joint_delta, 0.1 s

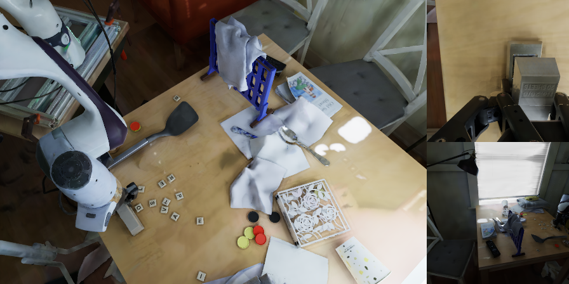R joints -57 39 12 -110 -15 145 0, 425 -429 12, -5 3 -100, 56 83 -1, 37. Camera 738 -534 820, -14 43 -89, 95 30 0

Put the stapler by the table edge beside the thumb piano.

R499493501494501499500463
